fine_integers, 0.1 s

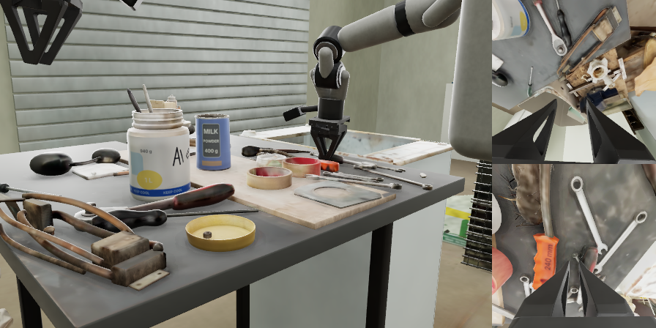R 506 -247 22, 8 -2 -100, 43 -90 5, 15. L 373 362 237, 7 16 -98, -90 43 0, 49. Camera -194 450 221, 81 -55 -22, -56 -83 0
50601,-24745,2180,30228,6927,1164,1529,37322,36201,23668,-15968,25255,1488,4852

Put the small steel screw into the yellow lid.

50576,-25028,2051,30203,7004,1223,1444,37330,36204,23671,-15958,25250,1479,4962
